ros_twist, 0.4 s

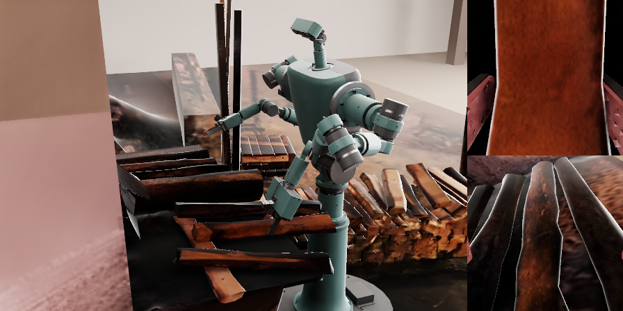R 314 -416 126, 93 0 -37, -11 -95 -29, 86. L 338 285 28, 43 -4 -90, -8 -100 1, 53. Camera 961 1676 823, -32 -88 -34, -94 34 0

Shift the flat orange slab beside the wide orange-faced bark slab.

right_twist: {linear: {x: 0.000, y: 0.000, z: 0.000}, angular: {x: 0.00, y: 0.00, z: 0.00}}
right_gripper: {position: 0.086}
left_twist: {linear: {x: -0.003, y: 0.000, z: 0.010}, angular: {x: 0.00, y: -0.01, z: 0.00}}
left_gripper: {position: 0.017}
